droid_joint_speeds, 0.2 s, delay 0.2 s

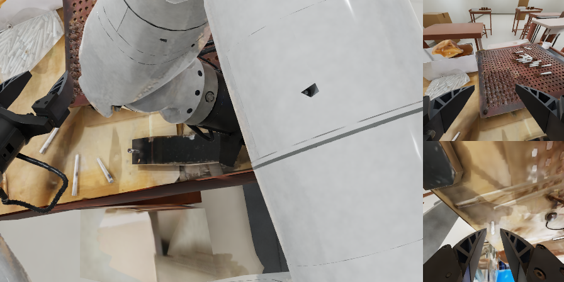R joints 7 -98 -44 -92 159 59 -43, 233 -18 32, -18 -36 -91, 89 -45 0, 26. L joints 117 -83 -125 -134 9 49 -55, 356 312 145, 78 -20 -59, -26 -97 0, 90. Camera 110 -236 709, 16 45 -88, -13 -88 -47

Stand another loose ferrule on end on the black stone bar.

[-0.06, -0.02, -0.03, 0.04, -0.05, -0.02, 0.02, 0.70, 0.00, 0.00, 0.00, 0.00, 0.00, 0.00, 0.00, 0.00]
